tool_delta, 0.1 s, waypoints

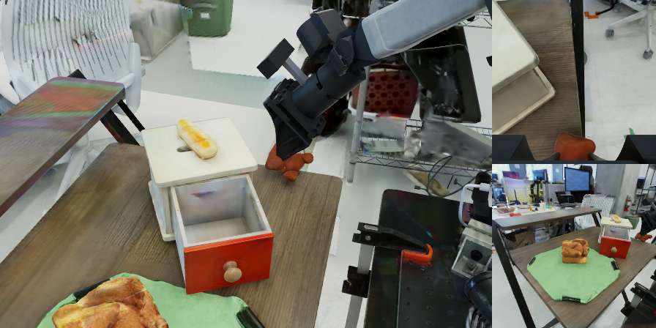R 69 486 739, -63 75 21, 34 3 94, 28. Camera 531, 0 57 82, 100 0 0

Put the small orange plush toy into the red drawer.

R564473432492501506472
